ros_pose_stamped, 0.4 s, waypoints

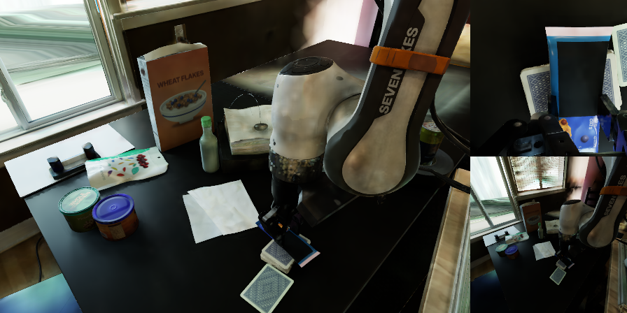R 361 141 50, -1 2 -100, 28 96 2, 38. Camera 198 505 534, 50 -63 -59, -80 -60 -3
pose: {position: {x: 0.3615, y: 0.1409, z: 0.0503}, orientation: {x: -0.140, y: -0.990, z: -0.010, w: 0.004}}
gripper: {position: 0.0384}

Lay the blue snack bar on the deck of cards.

pose: {position: {x: 0.3578, y: 0.1408, z: 0.0364}, orientation: {x: -0.145, y: -0.989, z: -0.002, w: 0.001}}
gripper: {position: 0.0001}
